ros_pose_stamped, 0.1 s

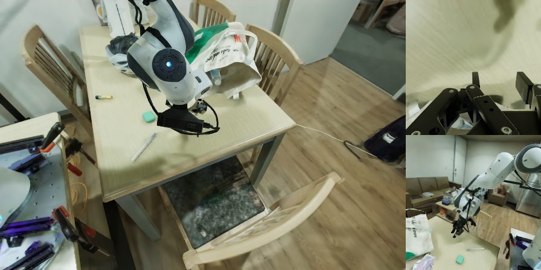R 578 68 73, 28 41 -86, -78 63 5, 48. Camera 361 -421 590, 31 55 -78, 87 -49 0
pose: {position: {x: 0.5778, y: 0.0676, z: 0.0729}, orientation: {x: -0.410, y: 0.874, z: 0.131, w: 0.224}}
gripper: {position: 0.0484}

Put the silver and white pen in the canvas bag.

pose: {position: {x: 0.5182, y: 0.0545, z: 0.0843}, orientation: {x: -0.383, y: 0.896, z: 0.101, w: 0.198}}
gripper: {position: 0.0482}
